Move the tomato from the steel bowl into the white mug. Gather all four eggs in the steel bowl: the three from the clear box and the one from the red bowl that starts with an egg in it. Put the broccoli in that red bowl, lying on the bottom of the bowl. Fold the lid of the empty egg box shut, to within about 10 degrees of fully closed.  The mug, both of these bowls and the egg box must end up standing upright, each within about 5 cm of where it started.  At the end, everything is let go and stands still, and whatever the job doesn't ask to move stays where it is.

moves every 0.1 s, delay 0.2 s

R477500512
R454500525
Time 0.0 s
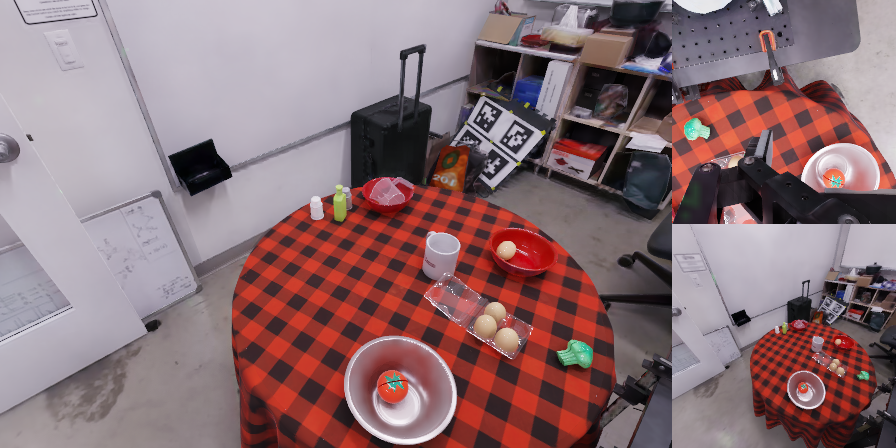C539 R579573297500598483413491451088e674493237

R428500538501499500500
R411500546
R405502549500499497500
R406504551500500496500
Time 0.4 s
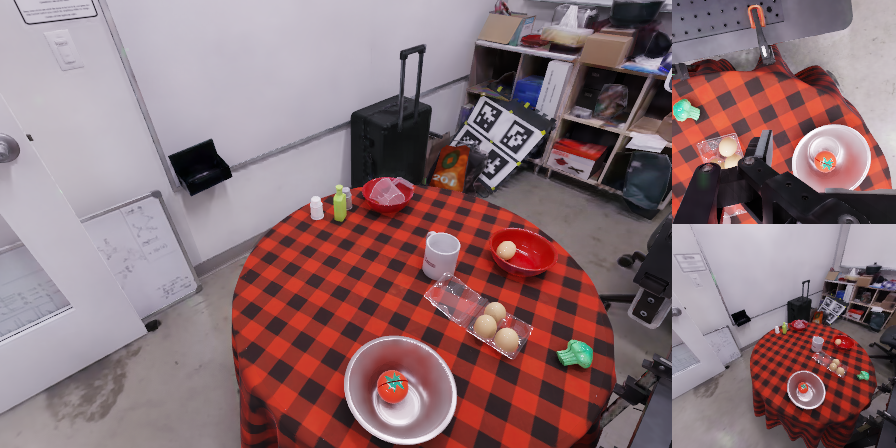C539 R568573303497599486414490450088e666488243

R413509550501500496500
R419513546502500496500
R429527541503499497500
R437539536503499498500
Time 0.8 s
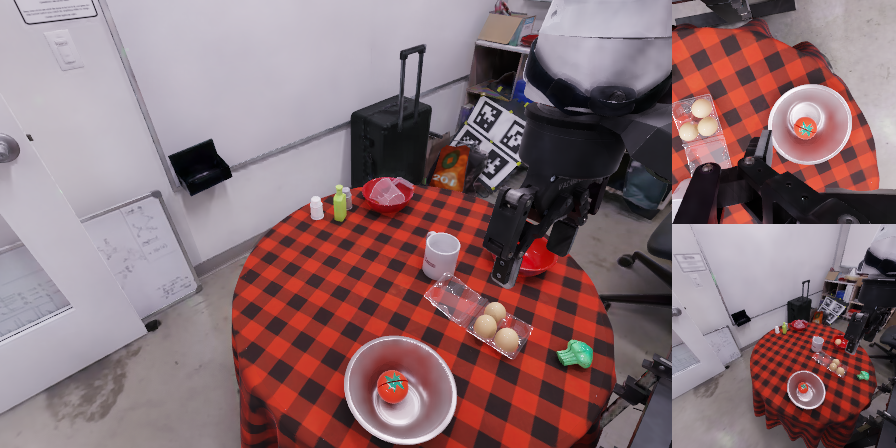C539 R543574316498599487415492449088e643478261

R447558531504500498500
R455570527504500499500
R464582522504500499500
R470588518504499499500
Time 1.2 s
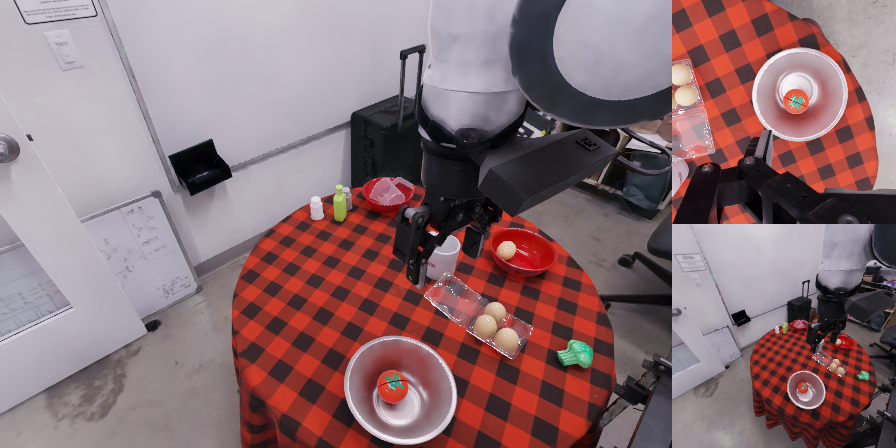C539 R526587326500599490415494447088e626479278

R476590514505499500500
R481590510505499500500
R486585506505500500500
R490580504504500500500
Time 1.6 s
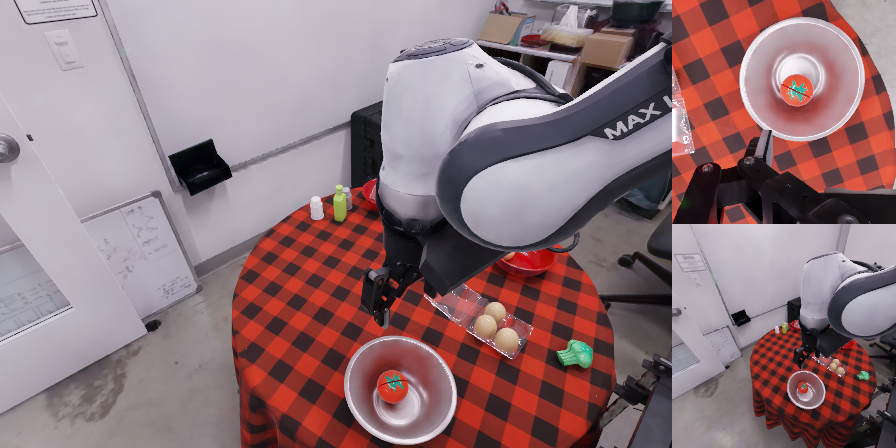C539 R519614331500600494416497446088e611485291

R494566504504500500500
R496553504504500500500
R498536504504500500500
R500523504504500501500
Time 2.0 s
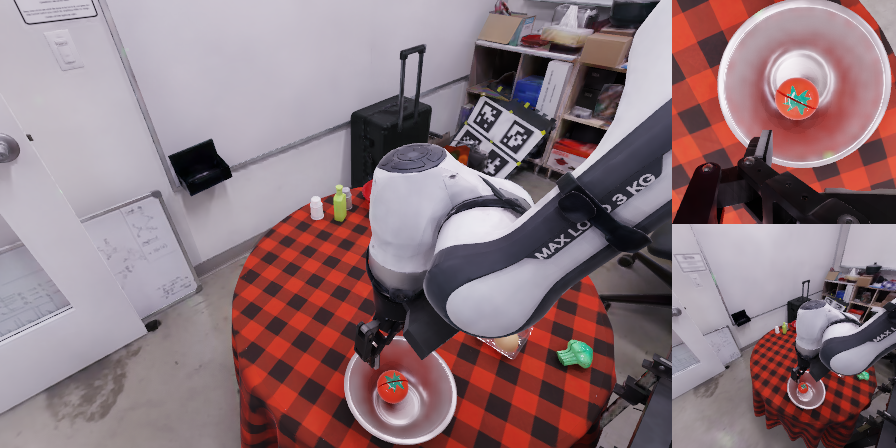C539 R517638331501600496417498444088e600494301

R499510504503501501500
R499503505503501500500
R499499505503501500500
R499498505
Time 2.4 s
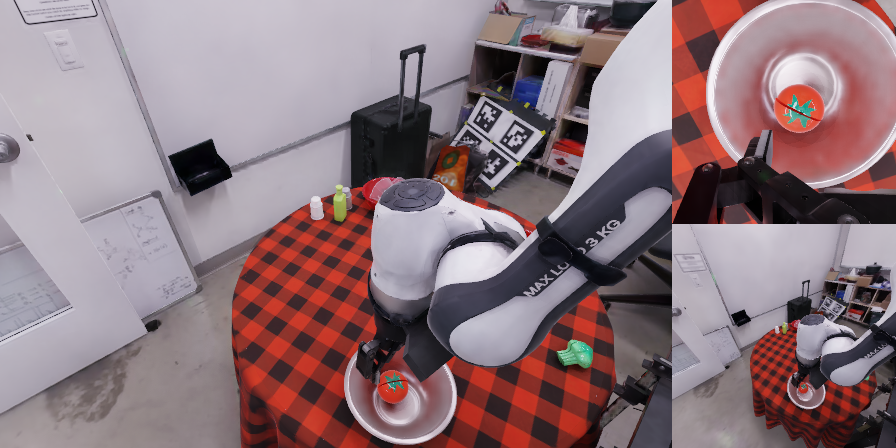C539 R518647330500600497417499444088e595499303

R499497504
R499497504
R499497504
R499497503
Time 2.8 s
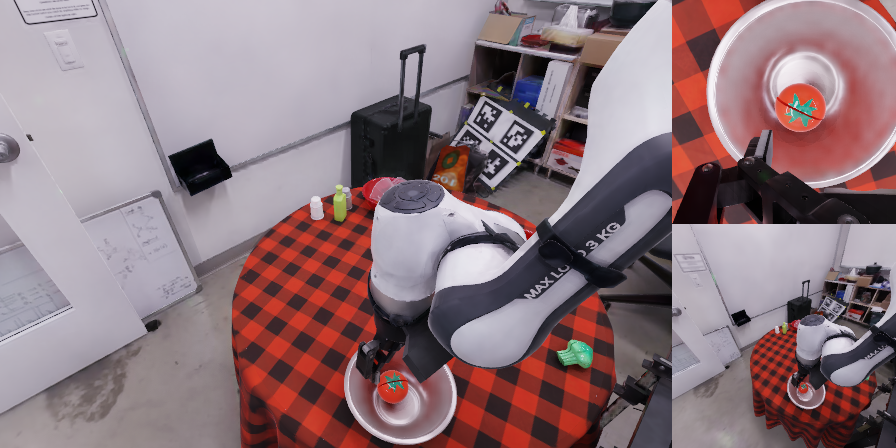C539 R518647331500600498417499444088e595499303

R500497502
R500498501
R501498500
hold
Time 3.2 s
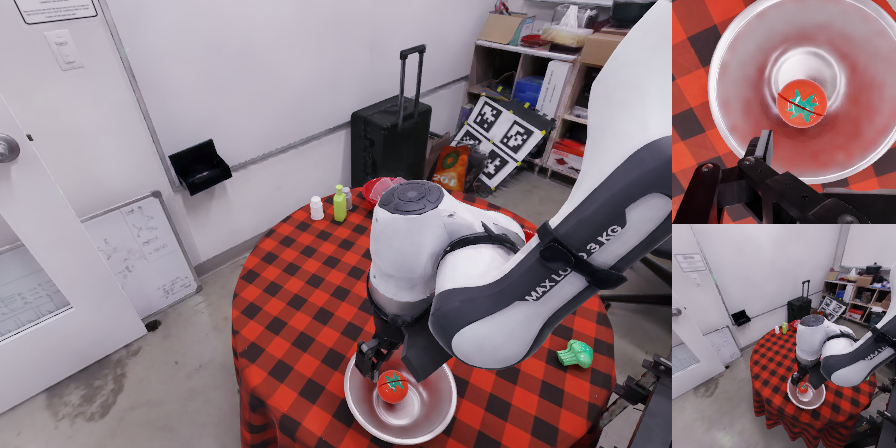C539 R517646332500600500417500445088e595499303

hold
hold
hold
hold
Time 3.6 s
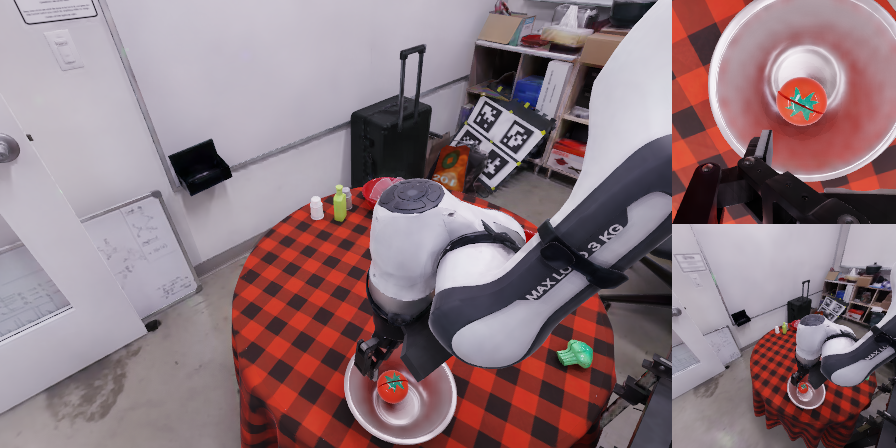C539 R517646332500600500417500445088e595499303

R502500499
R502500499
R502500499
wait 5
R500519505
R499539510
R500555513
R498565514
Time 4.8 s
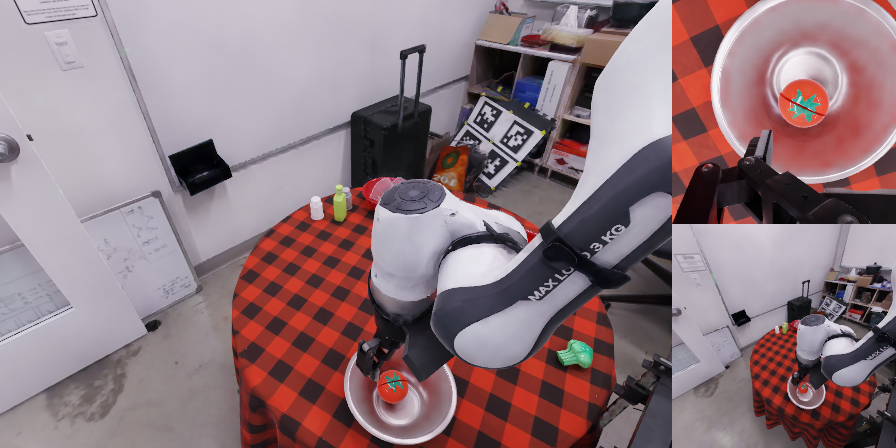C539 R518647332501600500417501445088e594499303

R495562512
R492554510
R490543507
R488535506
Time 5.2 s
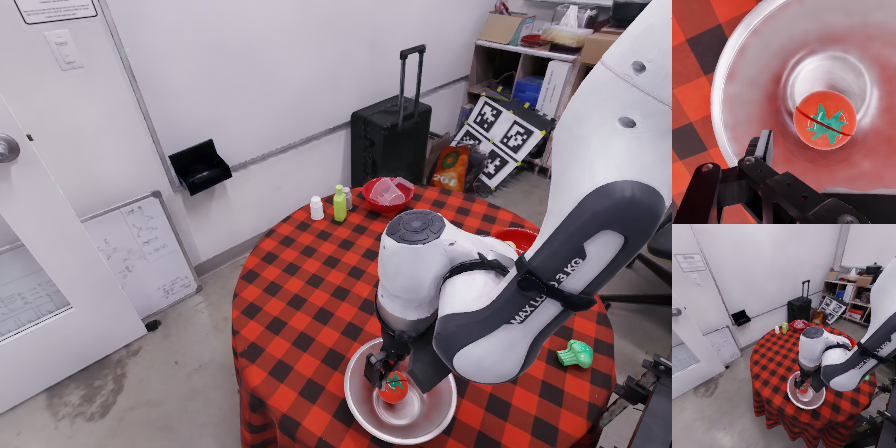C539 R522661335501600500417501445088e589506307

R488527504
R489523503
R492520502
R495519501
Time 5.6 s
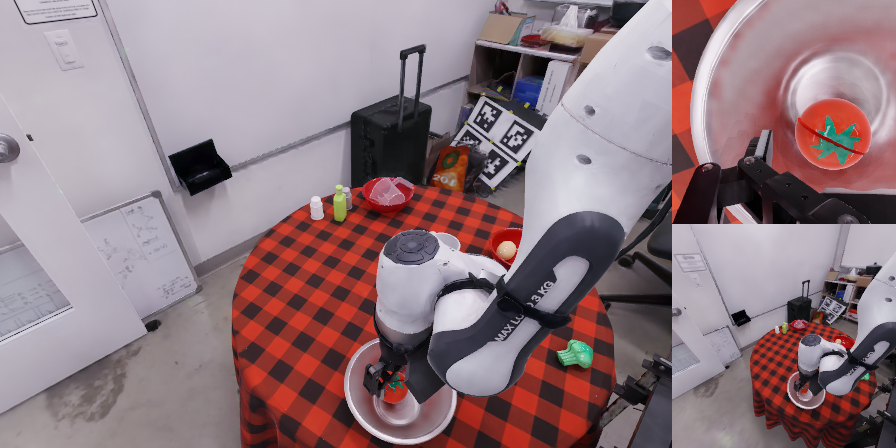C539 R521670335501600499417501445088e585513310

R496516502
R495513503
R494510503
R493509503
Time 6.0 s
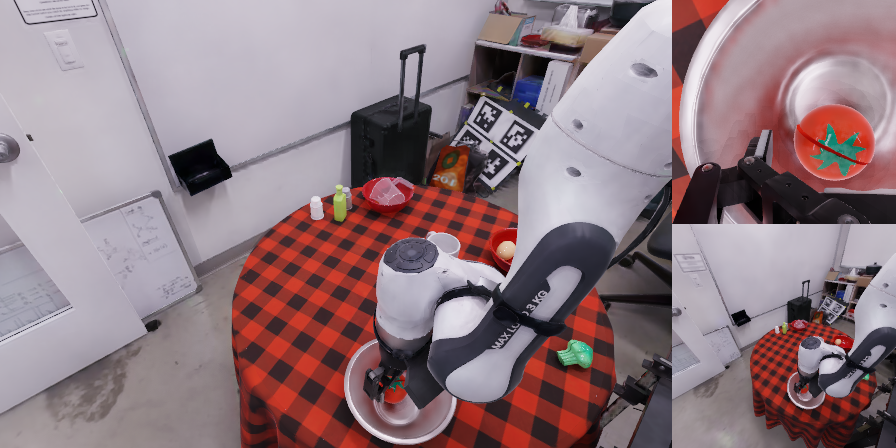C539 R521672335501600500417501444088e584515310

R493509503500500501460
R493509502500500501460
R494508502500500501460
R496507501500500501460
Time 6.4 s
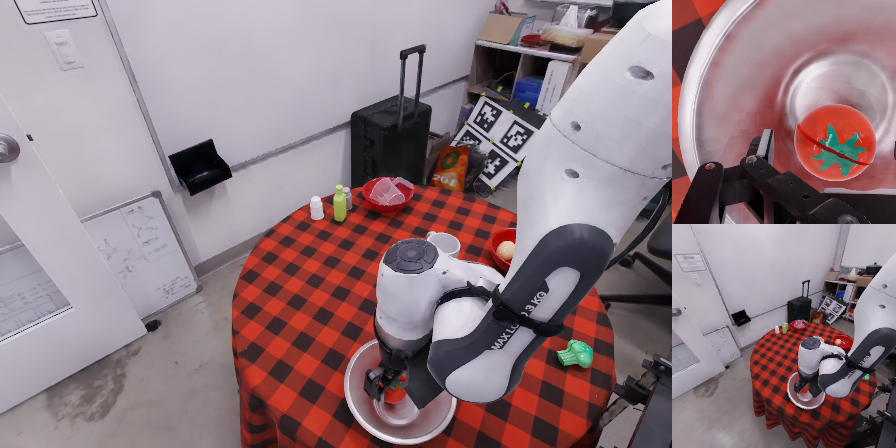C539 R521673335501600500417501444081e583515310

R498504501500500501460
R499502500500500500460
R501503500500500500460
R501503500500500500460
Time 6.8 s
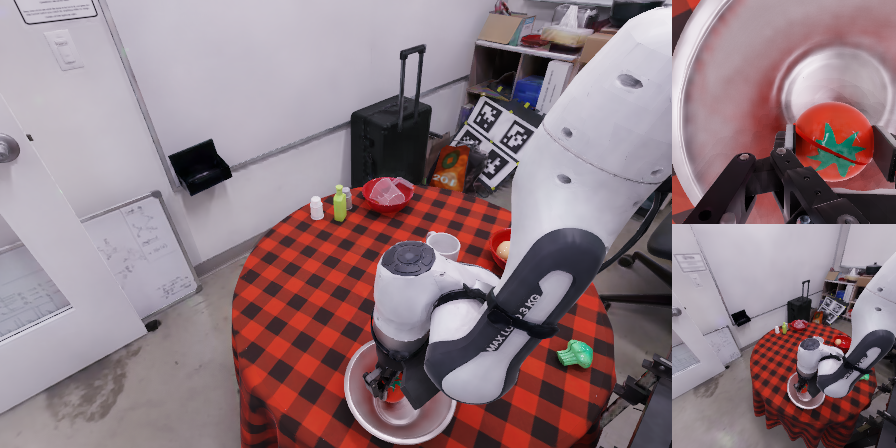C539 R520674336500600500417500444057e583517311

R501503500500500500460
R501503500
R501503500
R501503500
R501503500
R501503500
R501503500
R501503500
R501503500
R501503500
R501503500
R501503500
R501503499
R504489498
R508475496
R510457498
R512440501500501500490
R519425511499503499490
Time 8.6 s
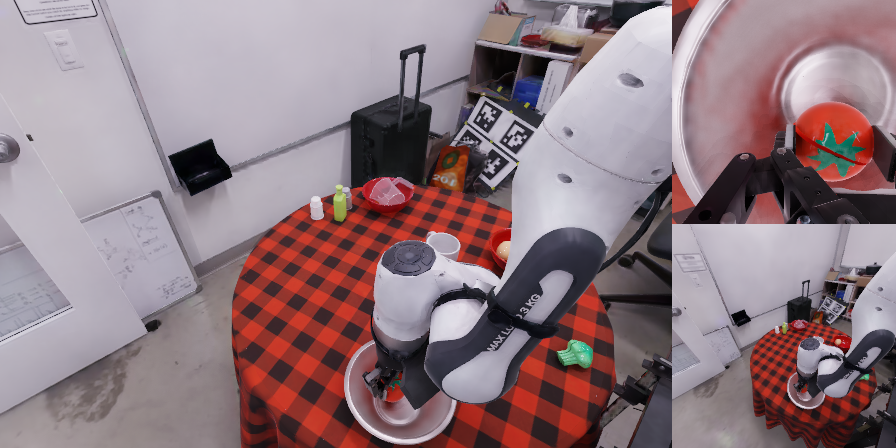C539 R519673336500600500417500444057e583515311

R527417520498505498490
R536426536497506498490
R543439547497506498490
R548459558497506499490
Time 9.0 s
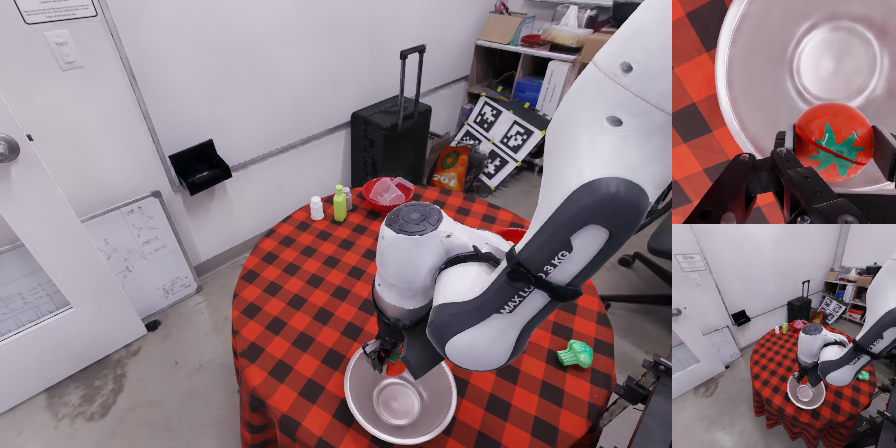C539 R520657342499600503415501448057e591506309

R549475564496507499490
R546488568496508499490
R541495572496509499490
R536497572496509500490
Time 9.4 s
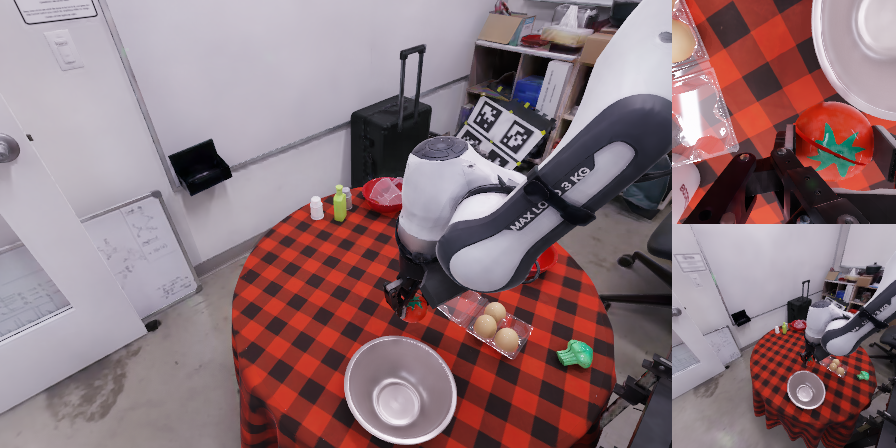C539 R533645363500600503410501456057e601499311

R532500572496509500490
R532500571496509501490
R532500571496509501490
R530499567496508501490
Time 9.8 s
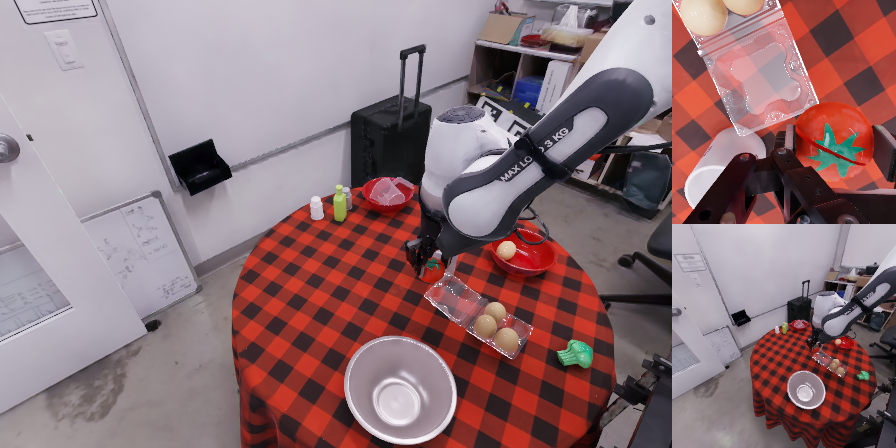C539 R546644386501600504406502467057e606502319

R528499563495508501490
R521499551495507501490
R515499541495505502490
R508498527496503502490
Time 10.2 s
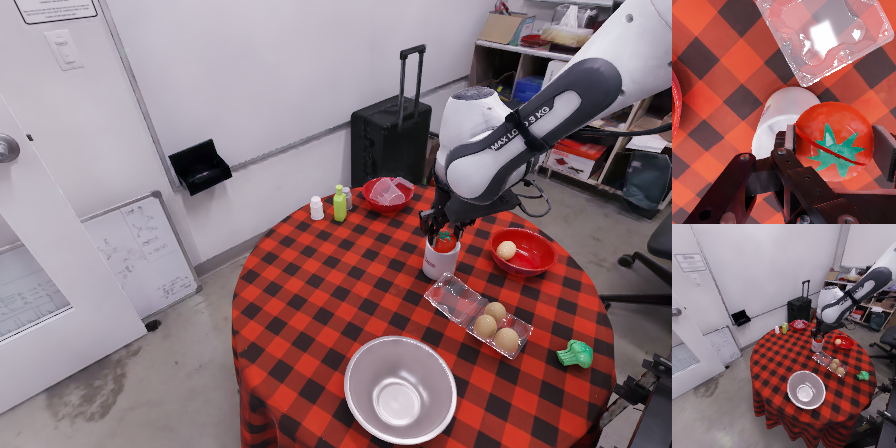C539 R558645408502600504402503478057e608508326

R504498517496502502490
R500497507496500502490
R498496501496499502490
R498495497496499502490
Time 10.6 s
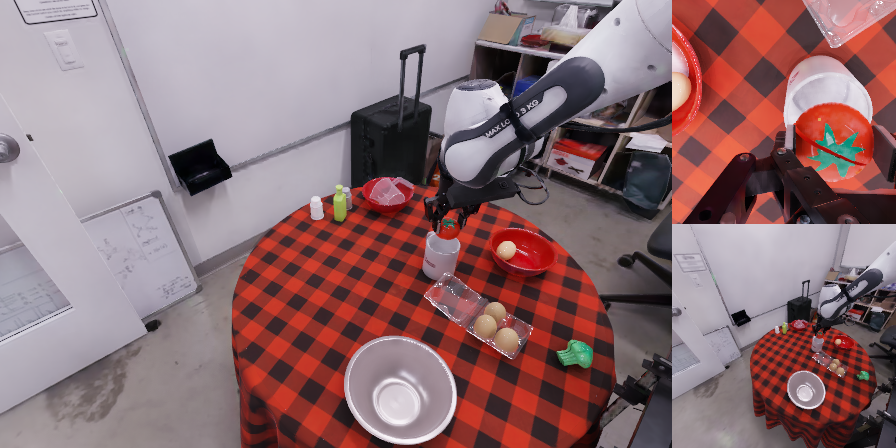C539 R562646418502600503401503484057e609512331

R499495496496499502490
R500495495495499502490
R500495496496498502490
R500495497498498501490
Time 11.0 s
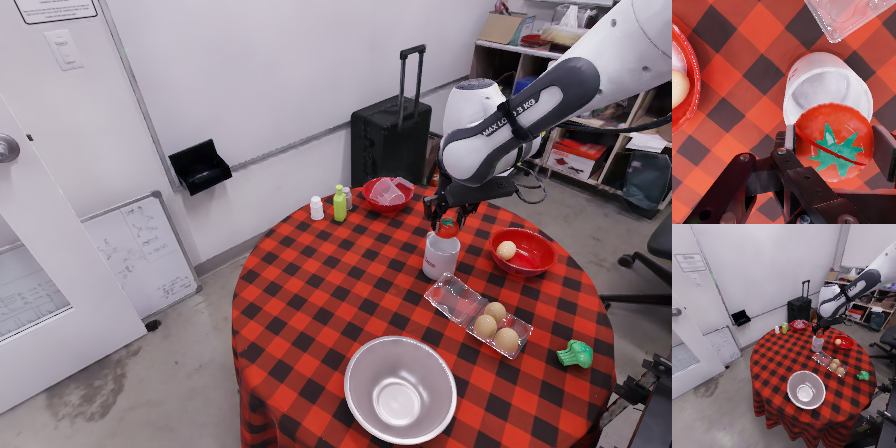C539 R562646418502600502401502484057e609513332

R500497498
R499498497
R499498497
R500498497
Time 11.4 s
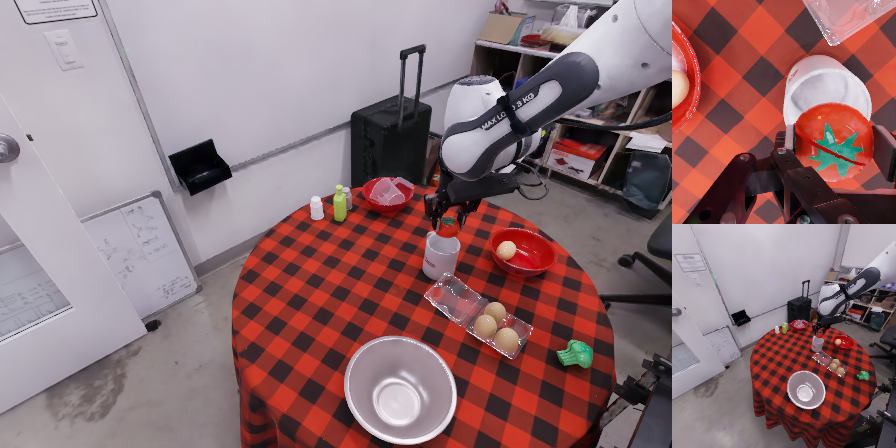C539 R562645418501600500402501482057e609513332

R501498498
R501498498
R502498498
R501499498
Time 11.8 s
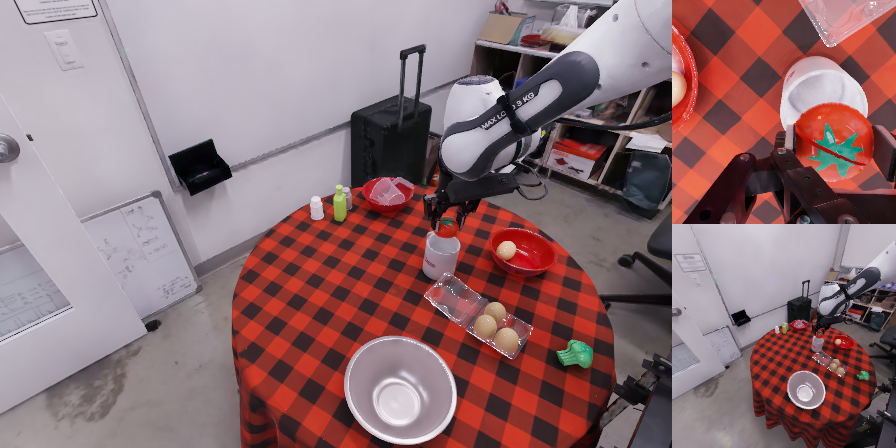C539 R561645418500600500402500482057e610513332

R502500498
R501500498
hold
hold
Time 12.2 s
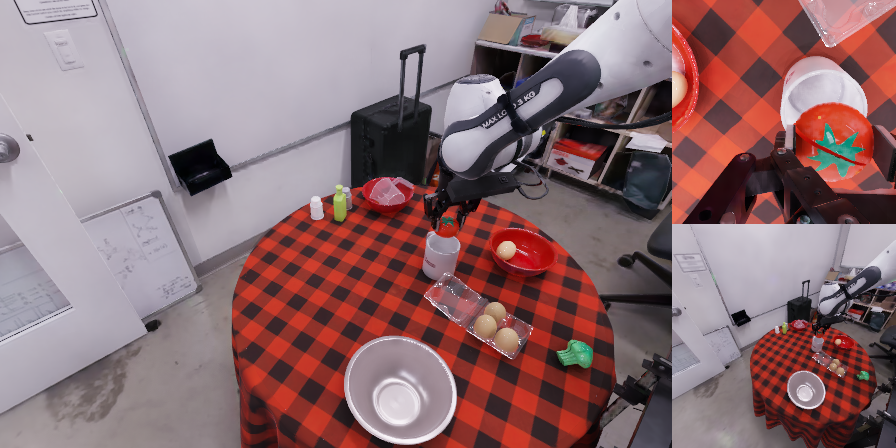C539 R561644418500600500402500482057e610513331

hold
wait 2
R499517499
R497533498
R497536500
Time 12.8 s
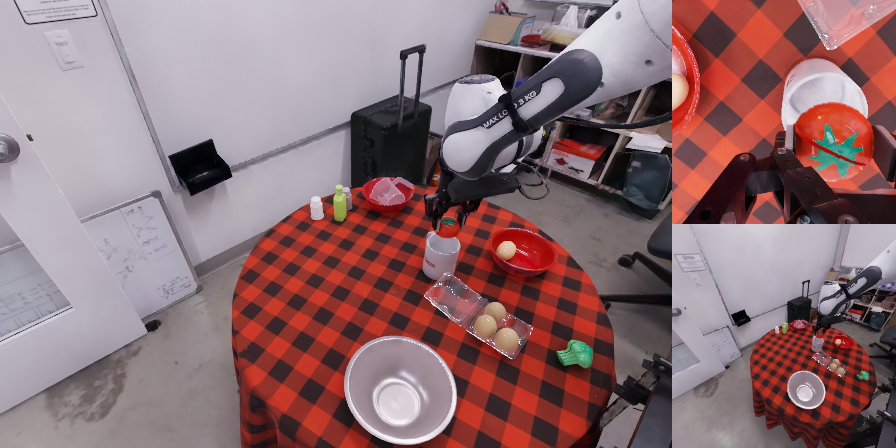C539 R562644417500600500402500482057e610513331

R496535503
R496528504
R497520504
R497513505
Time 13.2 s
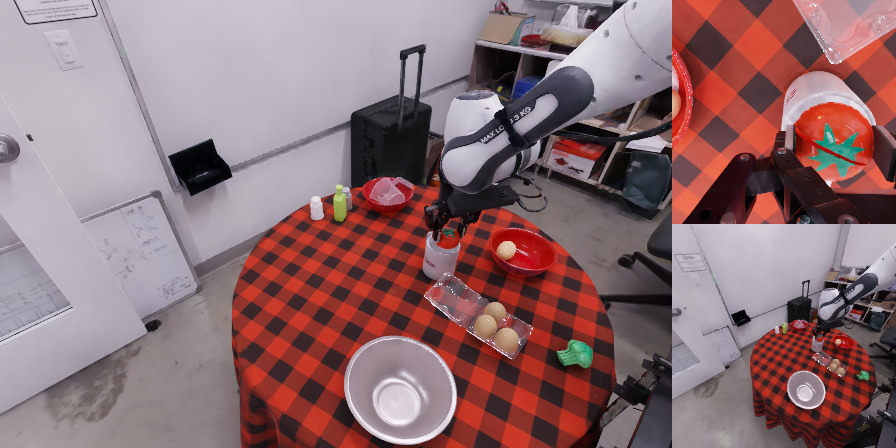C539 R562652415501600498402500482057e609515333

R497511504
R498510504501501500514
R498510504501501500511
R498510504501501500512
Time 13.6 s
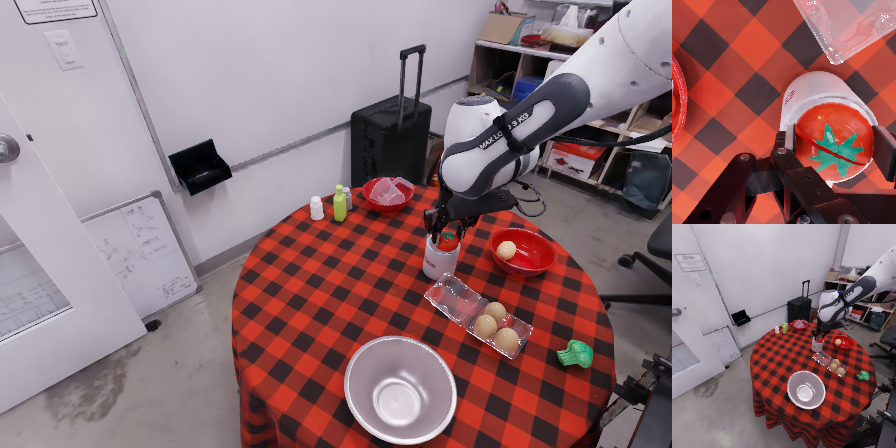C539 R562653415500600499402500482057e609516334

R498510504501501500507
R497508505
R497505505
R497502506
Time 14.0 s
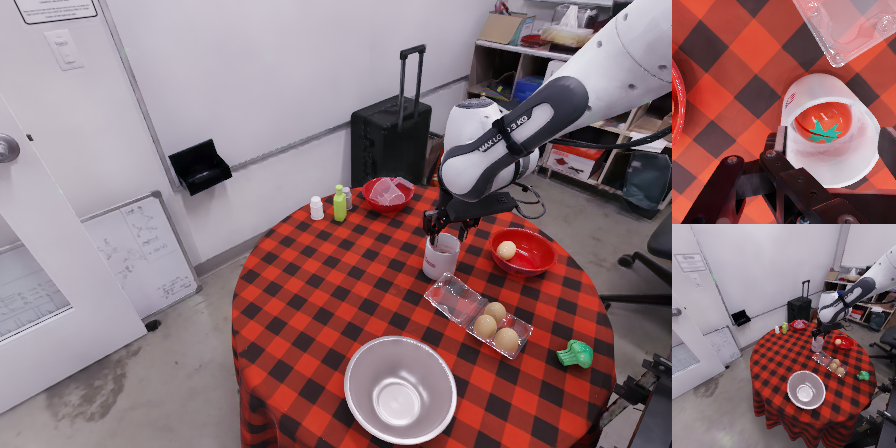C539 R562655415500600499402500482068e608517334

R498499505
R499498503
hold
hold
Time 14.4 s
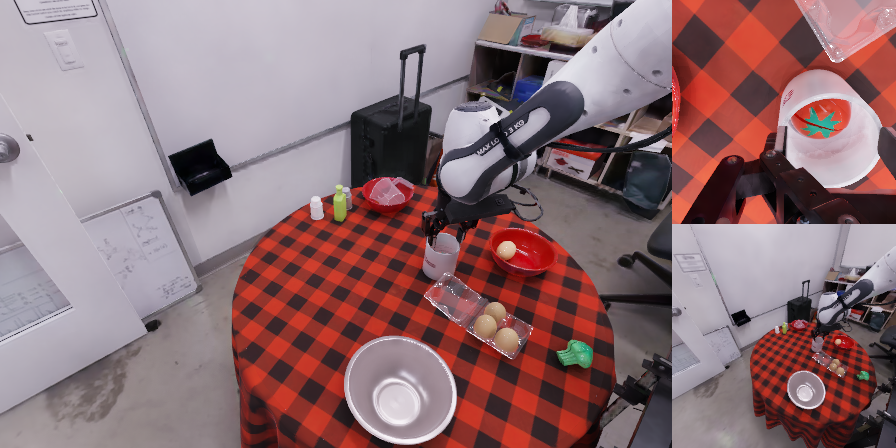C539 R562656416500600500402500482068e608518335

hold
hold
hold
hold
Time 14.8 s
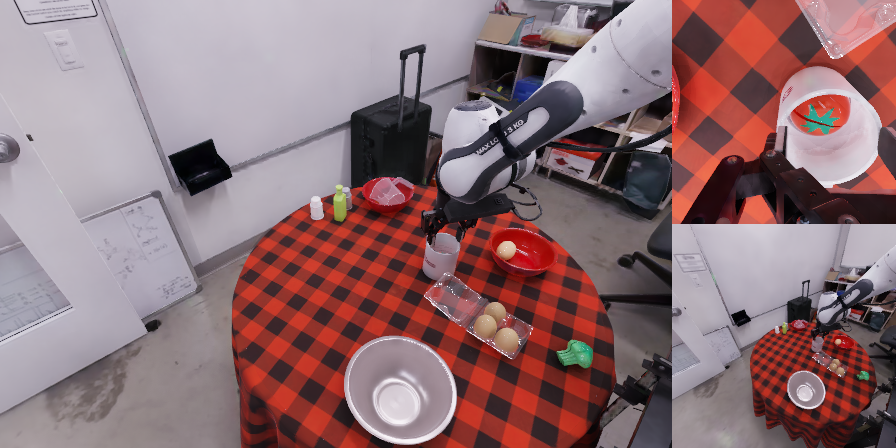C539 R561656416500600500401500483068e608518335

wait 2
R511484496
R521468493499501501500
R546465495499507503500
R568465495498512506500
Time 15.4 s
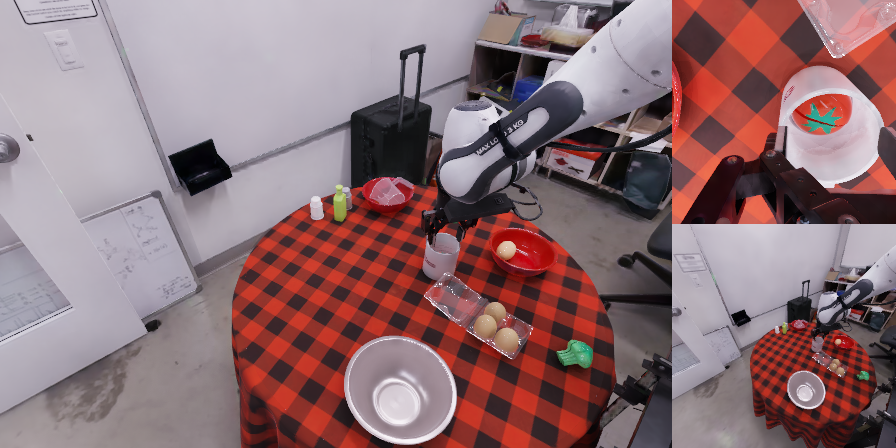C539 R562655417500600501401500483068e609517334

R588475498498521511500
R598485502499528515500
R595494504502534518493
R587499504504537520493
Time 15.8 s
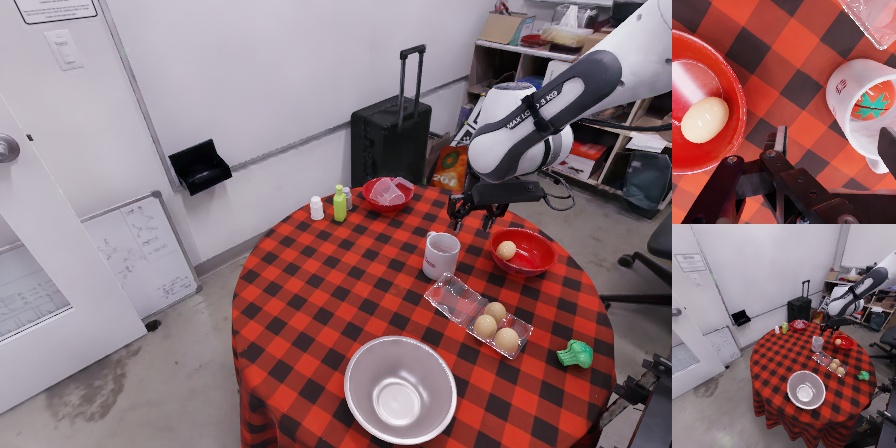C539 R580648419495600500400495501068e617510333

R569504503506537519493
R555507503507535517500
R533511502507528513500
R517516503507522510500
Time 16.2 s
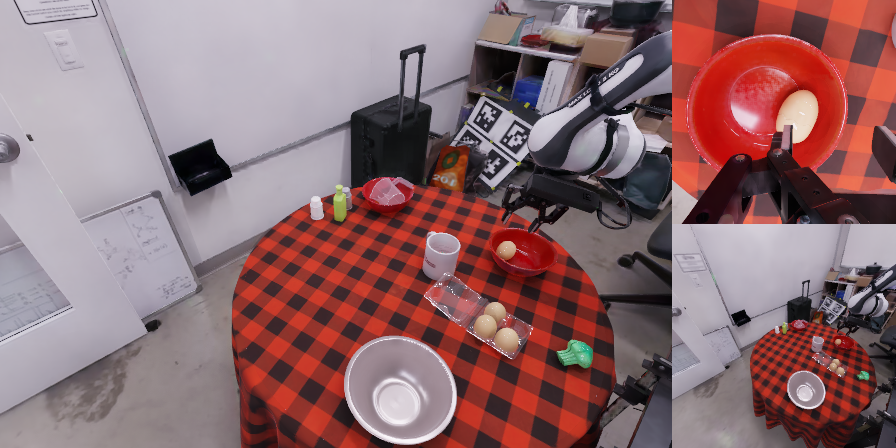C539 R608650422478597509411476540061e633507334

R501518501506514506500
R493519499505509504500
R492512499504504503500
R495505500503501502500
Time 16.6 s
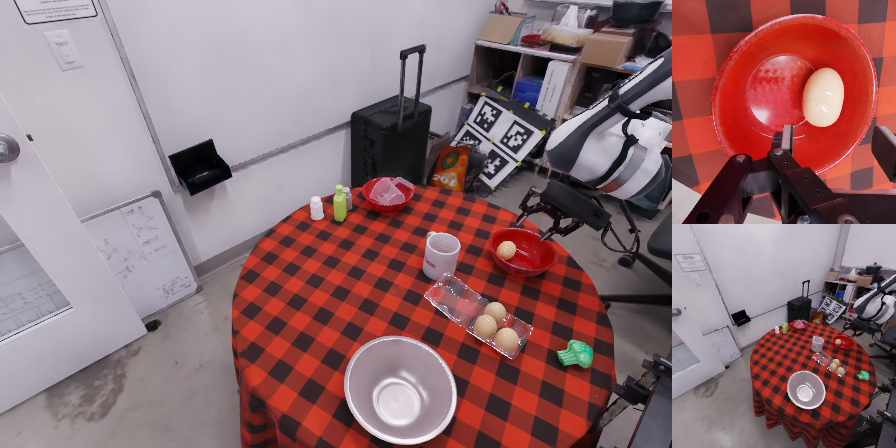C539 R615655423472594520427466559060e642509336

R499499501503500501500
R502496503503499501500
R501495503503499501500
R501495502503498501500
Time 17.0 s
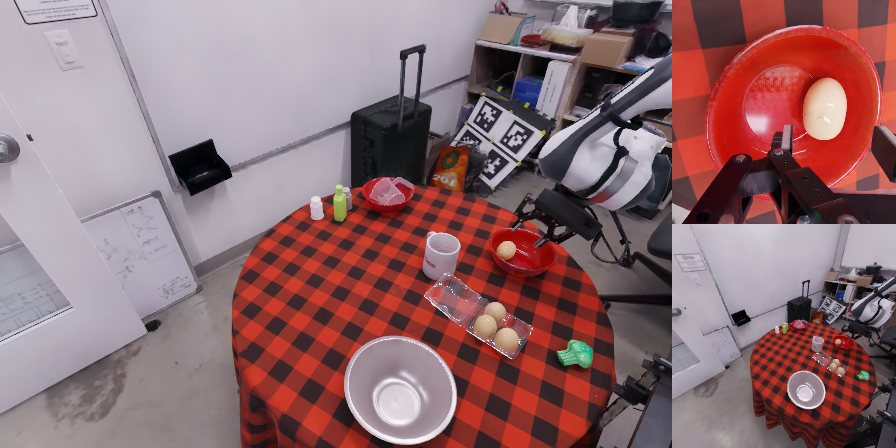C539 R613658422472593522429465561060e643511338

R501497501
R501499499
R501500498
R500501498
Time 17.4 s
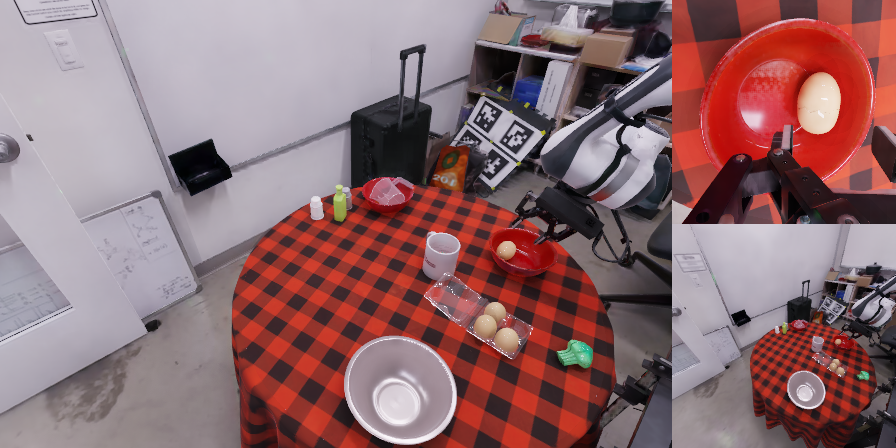C539 R614657423471593524429462559060e644511338

hold
hold
hold
hold
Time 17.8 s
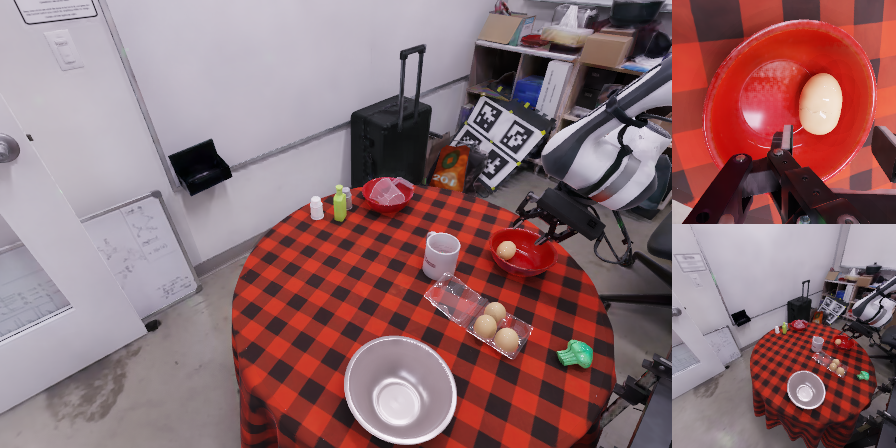C539 R614657423471593524428462559060e645511338

hold
R494516505500504500500
R489532510500507500500
R485541512499512500500
R483545515499515500500
R485539515500513500500
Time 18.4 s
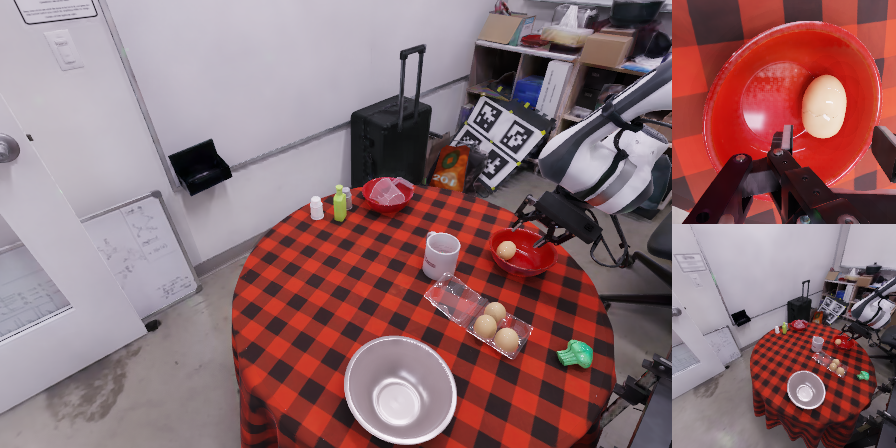C539 R613661423472593525430462561060e645514340

R489531516500510500500
R494522515500506500500
R497516515500504500500
R499511512500503499500
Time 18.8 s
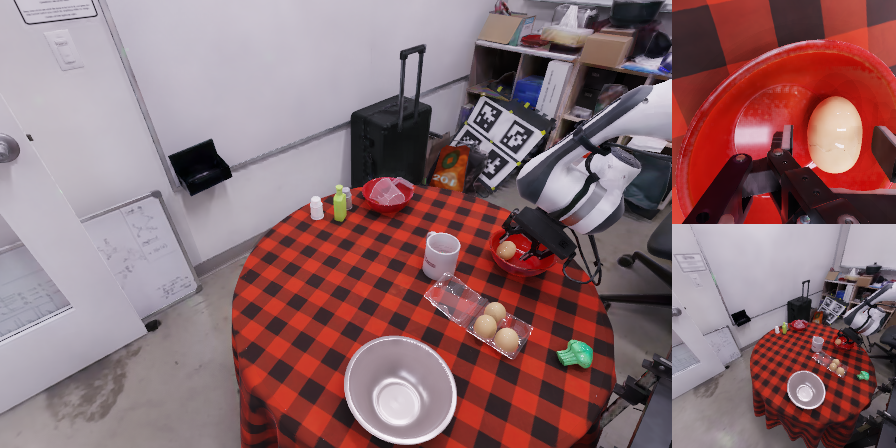C539 R609672424474593527436463567060e642523345

R499510508500503499500
R499507506
R498505505
R499503505
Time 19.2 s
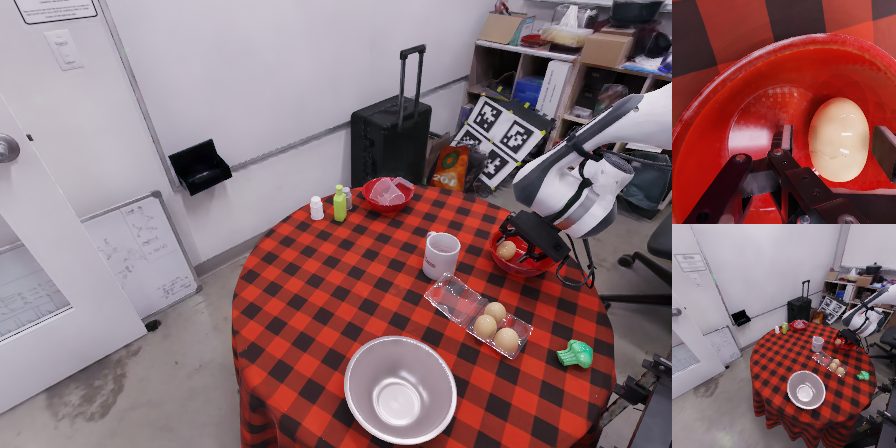C539 R608675426474593527437462568060e641527347

R499502506
R499501506500502500460
R499501506500502500460
R499502504500502499460
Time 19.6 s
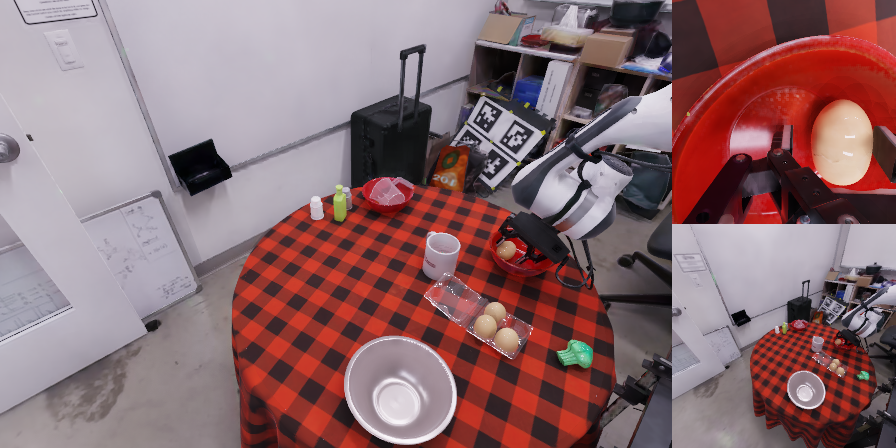C539 R608675426474593527437462568059e641527347

R499502502500501499460
R499502501500501499460
R500502500500500500460
R501502499500500500460
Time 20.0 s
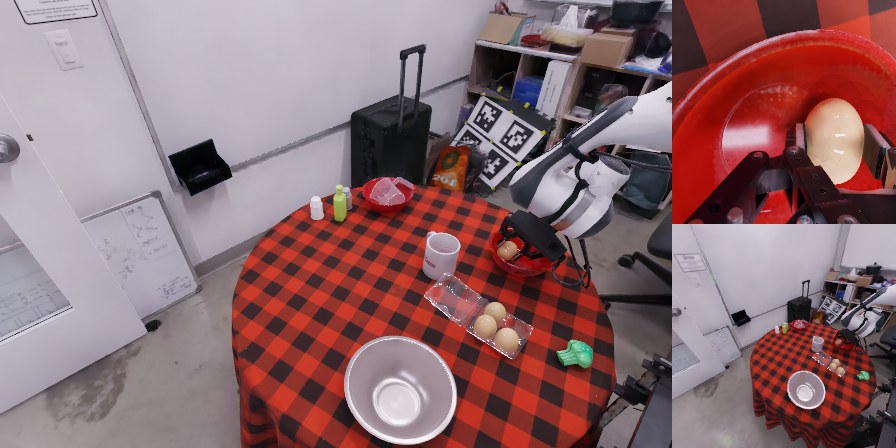C539 R608675427475593528439462569043e640528347

R501502499
R501502499
R501502499
R501502499
R501502499
R501502499
R501502499
R501502499
R501502499
R501502499
R501502499
R501502499
R502487495
R502472490
R498455484
R493437479499498500490
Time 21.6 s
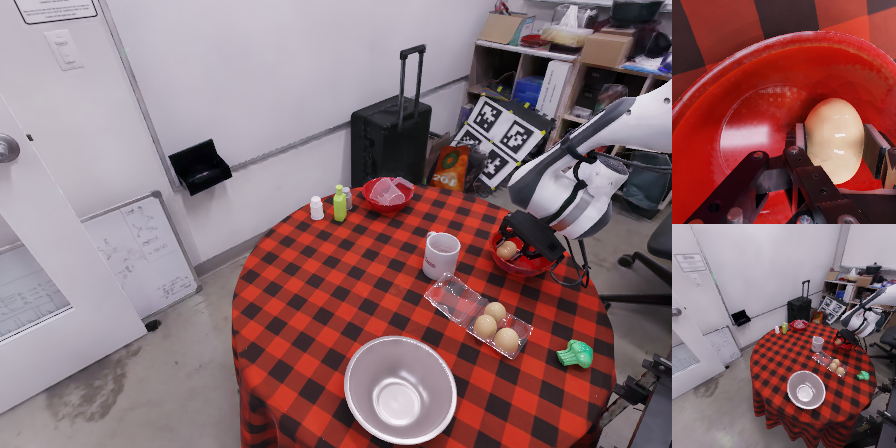C539 R608675427476593528439463570043e639527347

R477427462499496501490
R461423444499494501490
R447440425498493501490
R440457412498491500490
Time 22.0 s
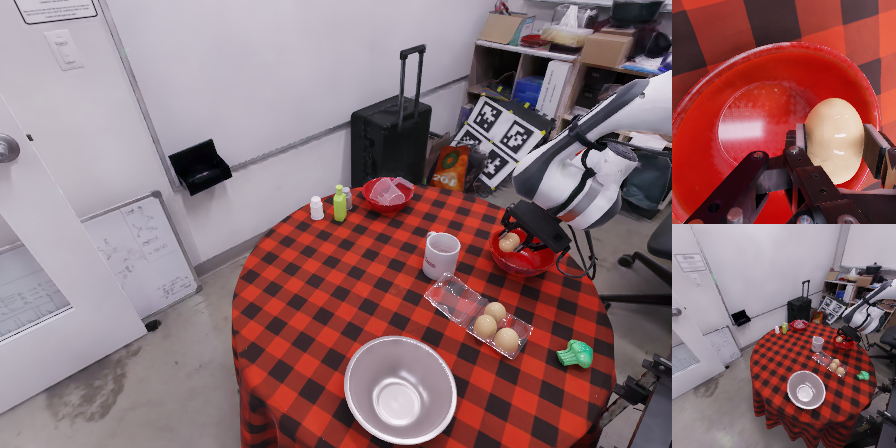C539 R605664424475592529437462568043e638519342

R442475413499490499490
R445487418499489498490
R449491424499489498490
R451492428500489498490
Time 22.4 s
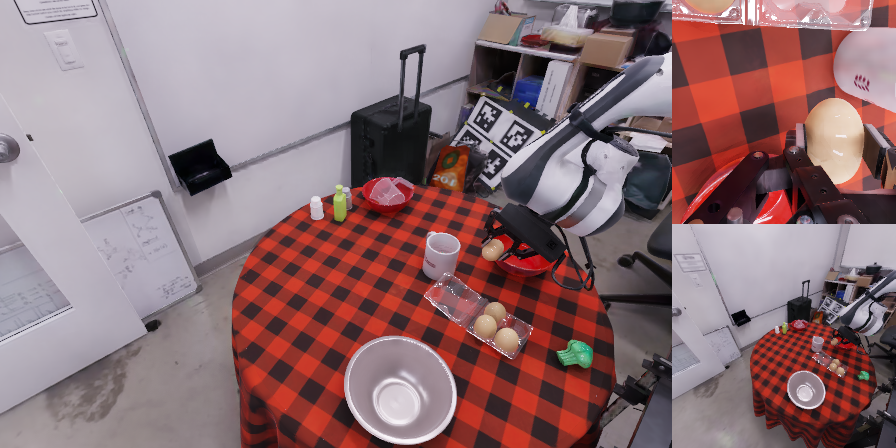C539 R584654403471592525432461562043e634508335

R451490429501488498490
R450490428501487499490
R450491428501487499490
R450492429501487499490
